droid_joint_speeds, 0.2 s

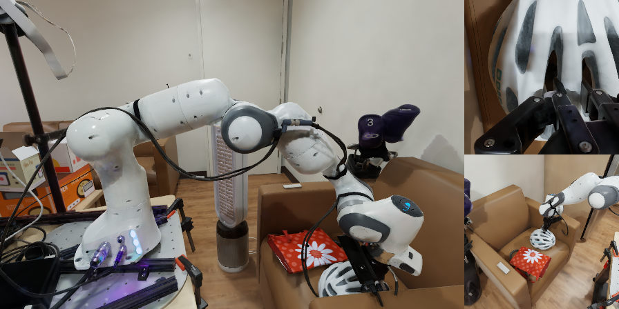R joints -21 74 -2 -68 22 137 -26, 656 -227 -102, 3 23 -97, 22 95 23, 19. Camera 100 -626 523, 30 90 -31, 95 -32 -3

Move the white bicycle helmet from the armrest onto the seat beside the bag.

[-0.01, 0.02, 0.00, 0.04, 0.00, -0.03, 0.00, 0.96]
